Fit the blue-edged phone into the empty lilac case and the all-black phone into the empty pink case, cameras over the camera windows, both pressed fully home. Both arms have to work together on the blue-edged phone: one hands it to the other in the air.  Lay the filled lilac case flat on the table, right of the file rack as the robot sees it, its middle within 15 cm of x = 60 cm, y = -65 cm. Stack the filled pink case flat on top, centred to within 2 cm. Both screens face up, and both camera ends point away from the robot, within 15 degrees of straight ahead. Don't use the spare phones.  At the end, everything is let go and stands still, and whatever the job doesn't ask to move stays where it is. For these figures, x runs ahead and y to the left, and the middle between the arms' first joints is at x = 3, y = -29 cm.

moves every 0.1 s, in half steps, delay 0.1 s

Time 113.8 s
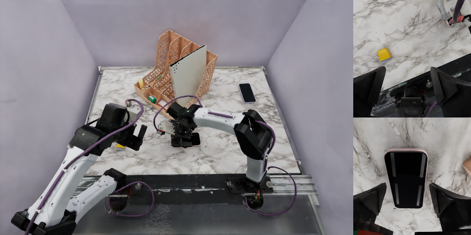C561 R510708333472596496488501599085 L457668317524584549591499458085

R509486496
R505480497500500500500
R502476500503500505500
R504482499503500505500
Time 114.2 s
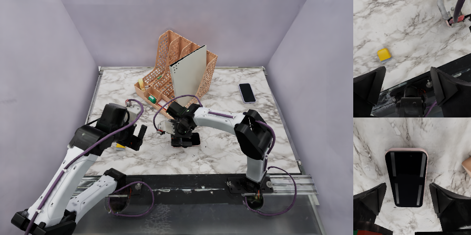C561 R510707333472596495488501599085 L457668317524584549591499458085

R503482497503500505500
R503482497503500505500
R505484497503500505500
R505484497
R505484497
R504486499
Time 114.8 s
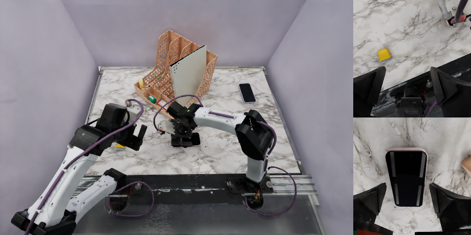C561 R510706333472596496488501599085 L457668317524584549591499458085

R502492500
hold
R502506500
R502506498
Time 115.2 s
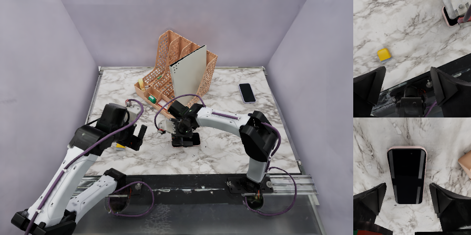C561 R510704333470595497488499599085 L457668317524584549591499458085

R500504500
R500504498
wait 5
R471508498500500498460
R442514497500500498460
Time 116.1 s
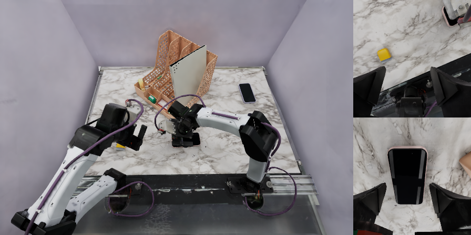C561 R510704333470595497488499599080 L457668317524584549591499458085

R434514499500500500469
R449516501
R479514505
R490512510
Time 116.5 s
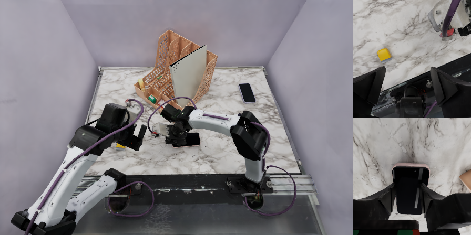C561 R503707330470595495486500599044 L457668317524584549591499458085

R491516514
R492526512
R496536511
R500536508501504496500
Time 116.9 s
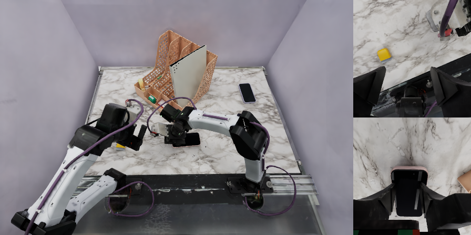C561 R501708331468595496486499599044 L457668317524584549591499458085

R503532505501504494500
R505526505501504494500
R505526505501504494500
R507526505499504494500
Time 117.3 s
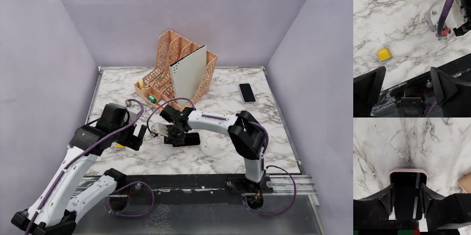C561 R501709332467595497486499599044 L457668317524584549591499458085

R507526505499502494500
R507526505499502494500
R507524503499502494500
R509504502499502494500
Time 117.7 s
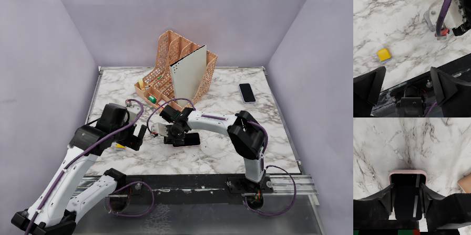C561 R500710332467594497487499599044 L457668317524584549591499458085

R509482502499502494500
R509478502499502494500
R511474502499502494500
R523472503
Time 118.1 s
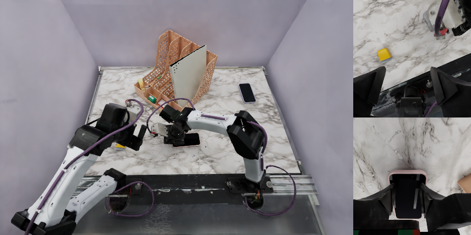C561 R501710332468595497487499599044 L457668317524584549591499458085

R536472506
R564472510
R591472510
R588472509
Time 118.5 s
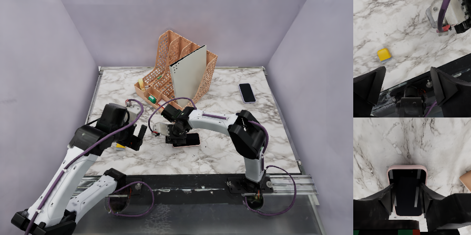C561 R505710332470595496489500599044 L457668317524584549591499458085

R584474510
R578476509503494503500
R564474504503492505500
R542478503503494505500
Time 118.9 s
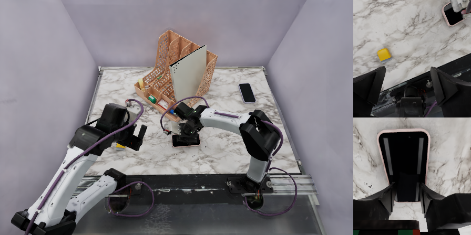C561 R519710334472596497491501600044 L457668317524584549591499458085

R513484501503492505500
R498488498504492507500
R496494499501494506500
R496504499501494506500
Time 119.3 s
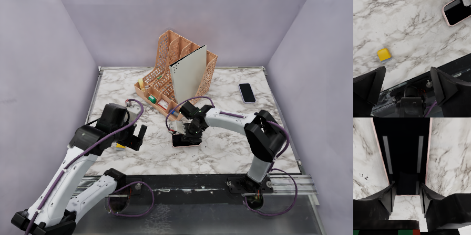C561 R523710335472596497491500600044 L457668317524584549591499458085

R496514499501494506500
R496514499501494506500
R495516497501494506500
R495516497499494504500
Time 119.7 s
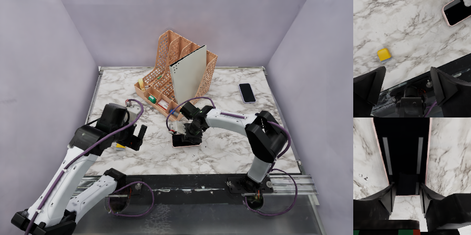C561 R523710335471596498490499600044 L457668317524584549591499458085

R496516499499494504500
R495516497498494502500
R496516499498494502500
R496516499498494502500
R495516497498494502500
R495498497498494502500
R495480497498494502500
R495474497498494502500
R495470497498494502500
R487464497498494509500
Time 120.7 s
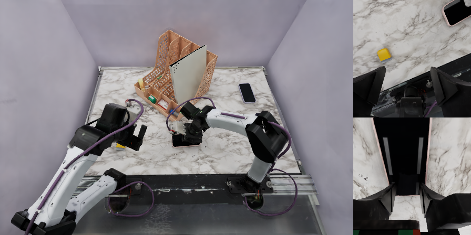C561 R523710335471596498490499600044 L457668317524584549591499458085

R477456497499494513500
R456440498498494525500
R438426498497494533500
R436426498498496535500
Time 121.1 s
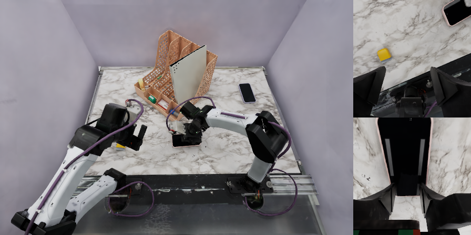C561 R521709334469595496490501599044 L457668317524584549591499458085

R440432499500496535500
R447438502503498530500
R451442503505498530500
R456444504506498525500
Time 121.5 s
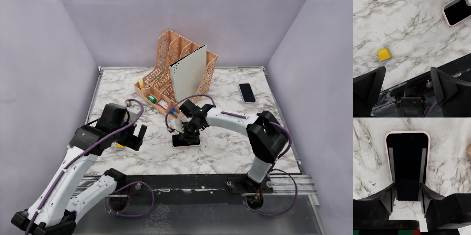C561 R516707333460592493489503599044 L457668317524584549591499458085

R464452504505498523500
R472460502504498519500
R476466501506498515500
R479468499505498513500
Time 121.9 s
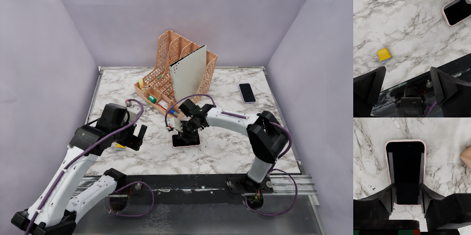C561 R513706334456590494490502599044 L457668317524584549591499458085

R485468497503498512500
R487468495503496512500
R487468495502496510500
R487468495502496510500
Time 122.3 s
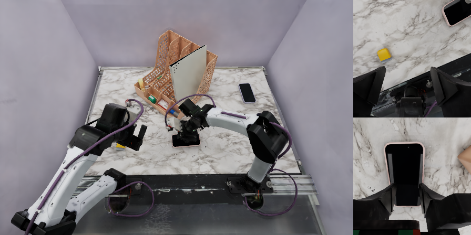C561 R513706334455589494490501599044 L457668317524584549591499458085

R487468497502496510500
R489468496504498509500
R489472498504498509500
R494480499503498505500
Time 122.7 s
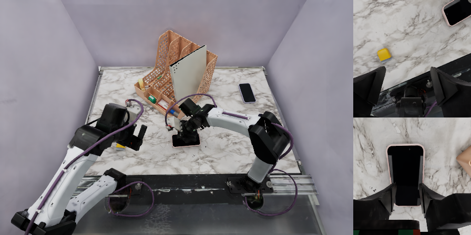C561 R512703334452588495489500599044 L457668317524584549591499458085

R496494499
R500506500
R500508502
R500506502
R500506502
R500506502
R500506502
R500506502
R500506502
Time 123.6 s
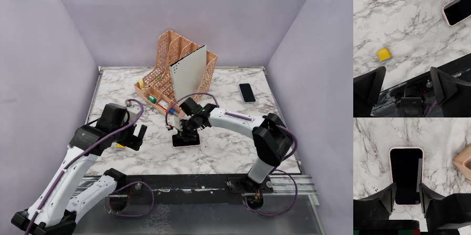C561 R511701334450587495488499599044 L457668317524584549591499458085

R500504502
hold
hold
hold
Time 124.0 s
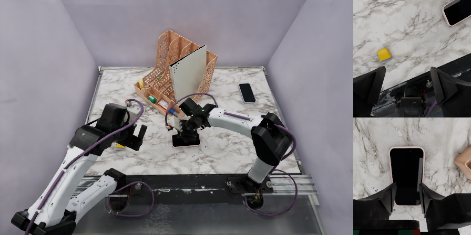C561 R511702334451587495488500599044 L457668317524584549591499458085

hold
R498500500500500500540
R498502500500500500540
R498510498500500500531
R498518498
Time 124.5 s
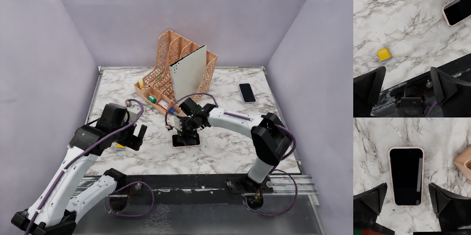C561 R511702334451587495488499599083 L457668317524584549591499458085

R498526498
R498532498
R501530496
R505532493
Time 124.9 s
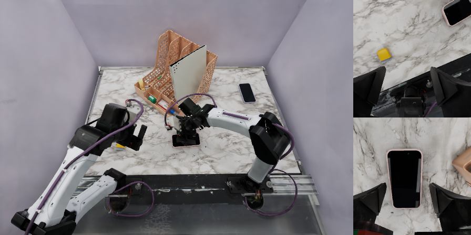C561 R510703335450587495488499599084 L457668317524584549591499458085

R506530492
R506530492
R506532492
R506532490
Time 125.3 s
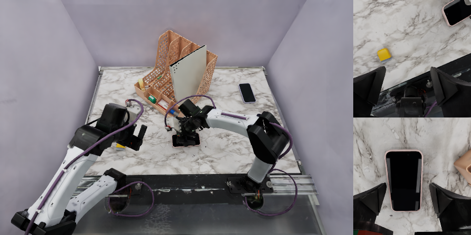C561 R510705335450587495488498599084 L457668317524584549591499458085

R506530490
R508528490
R508528492
R508524492
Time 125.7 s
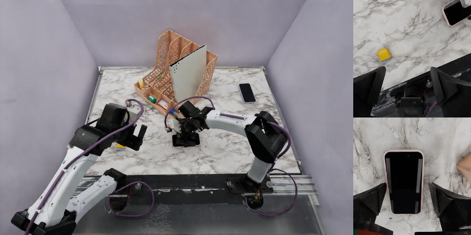C561 R510708334450587495488498599084 L457668317524584549591499458085

R508522492
R508518492
R508516492
R508514492
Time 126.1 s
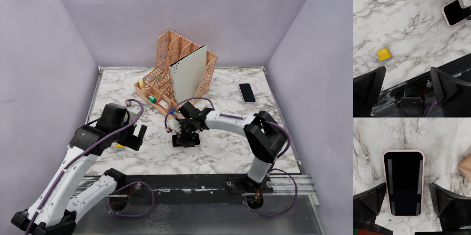C561 R510709334450586495488498599084 L457668317524584549591499458085

R506512492
R506512492
R506512492
R506512492
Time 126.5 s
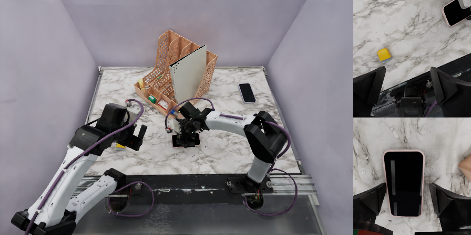C561 R510709334450586496488498599084 L457668317524584549591499458085

R506512492
R506512492
R506512492
R506512492
R506512492
R506512492
R507492494
R507472494
R506456492
R506440492
R505442495
R498444502
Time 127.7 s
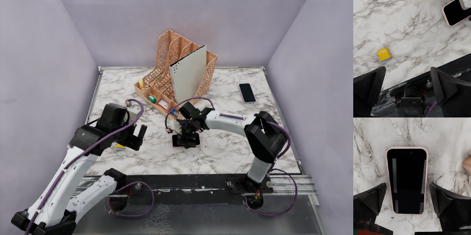C561 R511708333452588493488501599084 L457668317524584549591499458085

R497452505
R497458505
R495458505505502503500
R494462508505502505500
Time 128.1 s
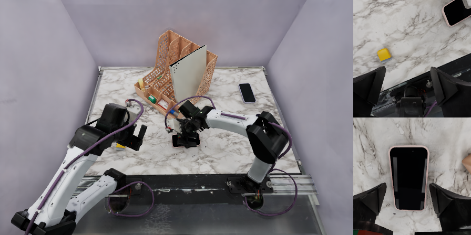C561 R511706333453588493488502599084 L457668317524584549591499458085

R495472505
R500490502
R502504500
R502508500
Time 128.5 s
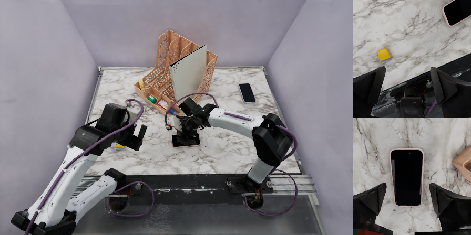C561 R510701333450587495488499599084 L457668317524584549591499458085

R500508502
R500508502
R500508500
R500506500
R500506500
R500506500
R500506500
R500506500
R500516498
R500526498
R498534498
R501540496
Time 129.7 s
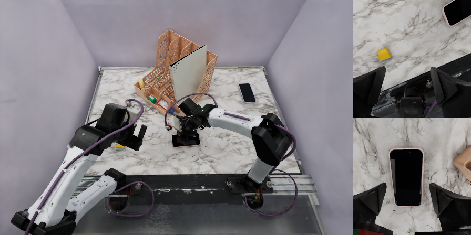C561 R510702334451587495489499599084 L457668317524584549591499458085

R501532496
R502526498
R500522500
R500524500
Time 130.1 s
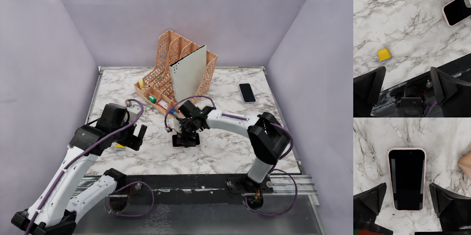C561 R510705333451587495489499599084 L457668317524584549591499458085

R503526497
R503526497
R503524497
R502524498
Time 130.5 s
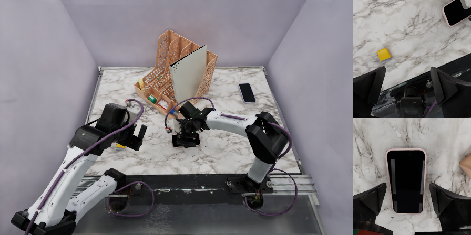C561 R510708333451587495489499599084 L457668317524584549591499458085

R503524497
R503520497
R503516497
R503512497
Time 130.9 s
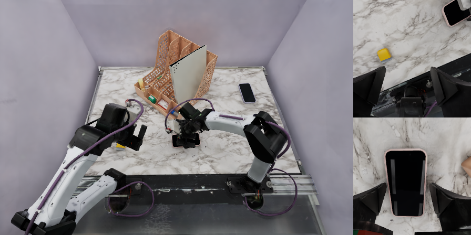C561 R510709333451587495489499599084 L457668317524584549591499458085

R503510497
R505510495
R505510495
R505510495
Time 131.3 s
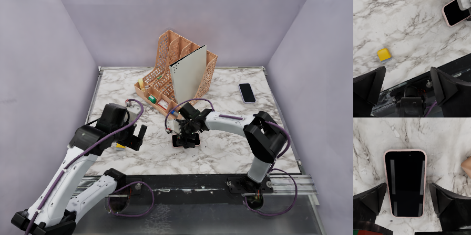C561 R510710333451587495489499599084 L457668317524584549591499458085

R502506498
hold
hold
hold
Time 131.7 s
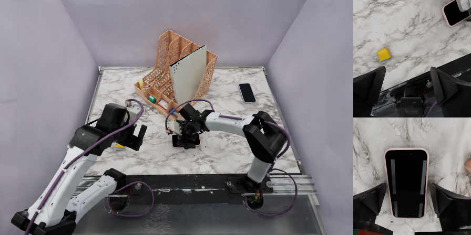C561 R511711333451587495489499599084 L457668317524584549591499458085

hold
R502500500500498500460
R502500500500498500460
R502500500500498500460
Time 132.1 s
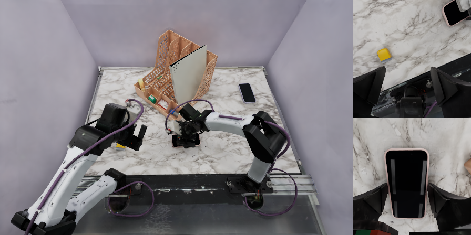C561 R510711333451587495489499599075 L457668317524584549591499458085

R500500500500498500460
R500500500500498500460
hold
R500486500
R500472500
R510430506500504500490
R519390512500508500490
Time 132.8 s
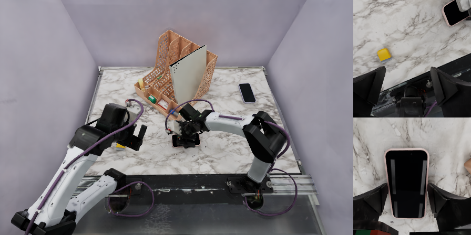C561 R511711333451587495489500599075 L457668317524584549591499458085

R542388529500520500490
R558396548505532505490
R564422549505534505490
R569450552502540502490
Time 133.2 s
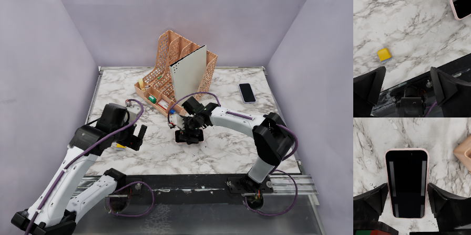C561 R516701337452588498496500600075 L457668317524584549591499458085

R567466552500542500490
R555474543500536500490
R559472552502540500490
R558470557502542502490
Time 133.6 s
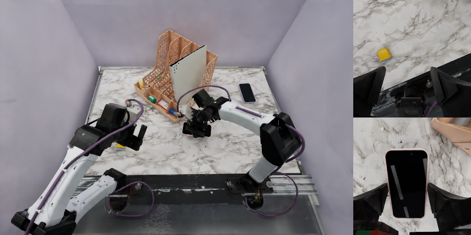C561 R526699345454588506514501599075 L457668317524584549591499458085

R548468550505536503490
R553466562505540503490
R554464568507542503490
R545464564507538505490
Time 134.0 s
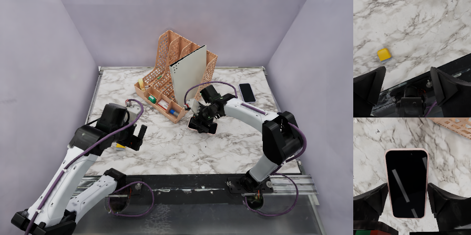C561 R534699352457589512531502595075 L457668317524584549591499458085

R549462573507540505490
R551462579509542504490
R544464574509538504490
R554470576507540503490
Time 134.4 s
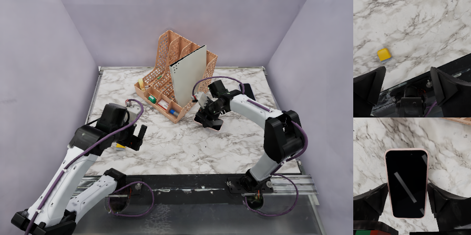C561 R543698360460590520547501588075 L457668317524584549591499458085

R558472575507540503490
R551470572509538504490
R560468573509540504490
R564466574509542504490
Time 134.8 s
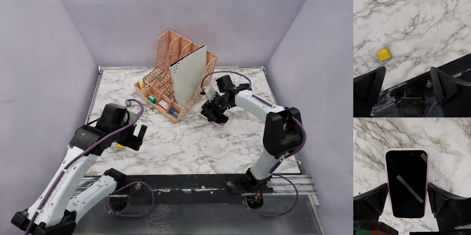C561 R552698367465590526562501578075 L457668317524584549591499458085

R558466575511538504490
R567466577511540502490
R572468574511540502490
R567468569511538502490
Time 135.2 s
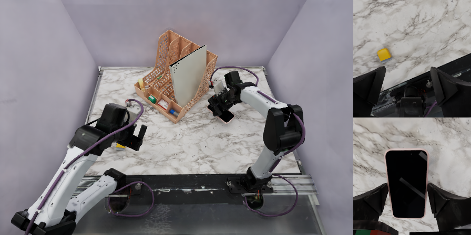C561 R562698375470590532575501566075 L457668317524584549591499458085

R575468569511540502490
R577468569513542501490
R575466569513540501490
R582466570513540501490
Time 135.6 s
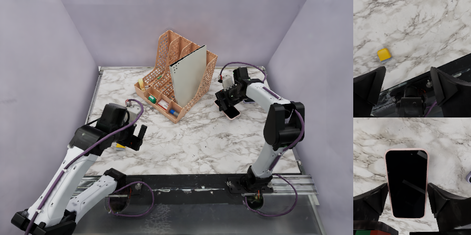C561 R573698382477590536585501552075 L457668317524584549591499458085

R584464573513540501490
R586464573513540501490
R588466572513540501490
R588468570510538500490
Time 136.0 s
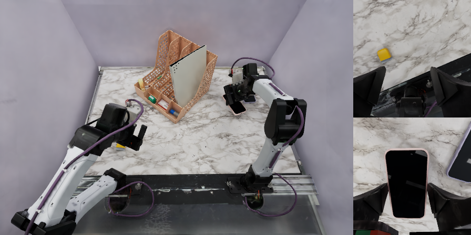C561 R585698390484589541593500536075 L457668317524584549591499458085

R587468568510536500490
R563468553510528500490
R564468549508528500490
R566468546508526500490
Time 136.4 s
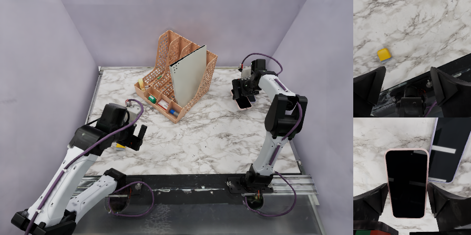C561 R597698398490589545598500522075 L457668317524584549591499458085

R570468554510528500490
R570470548510526498490
R553476535508520498490
R534478531508514498490
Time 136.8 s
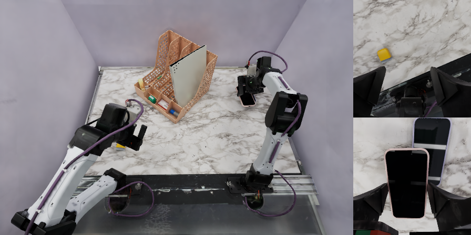C561 R605699404494589546599500512075 L457668317524584549591499458085

R524482532508508500490
R520484532508506500490
R522482534508506498490
R521478530510506498490
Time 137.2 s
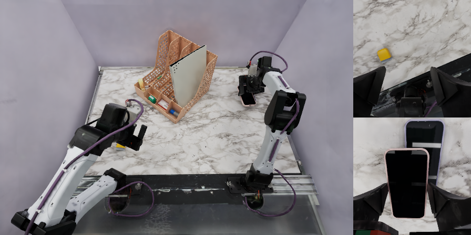C561 R607701406495589545599500510075 L457668317524584549591499458085

R521474528510506500490
R523472528510506498490
R524472532512506497490
R524476532512506497490
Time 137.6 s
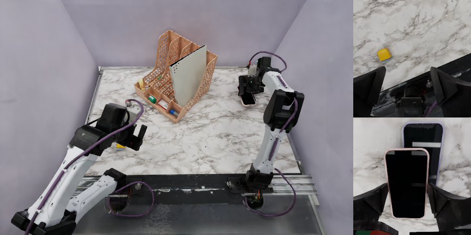C561 R608703408496589545600500510075 L457668317524584549591499458085

R520474524510504498490
R518468525512504499490
R518464525512504499490
R517460523512504499490
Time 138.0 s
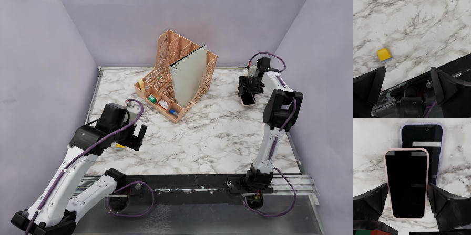C561 R608705408496590544600500509075 L457668317524584549591499458085

R517460523512504499490
R516462523512504499490
R513466520510504500490
R507478511508502498490
